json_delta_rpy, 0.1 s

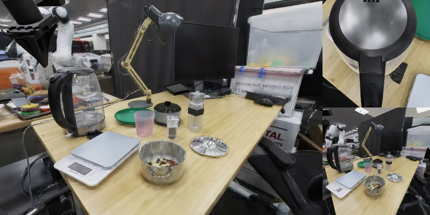R 330 125 264, 41 31 -85, 62 -79 1, 0. Camera 229 -404 292, 69 65 -32, 69 -73 2

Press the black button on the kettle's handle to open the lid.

{"arm": {"position": {"x": 0.0, "y": -0.1, "z": 0.7}}}
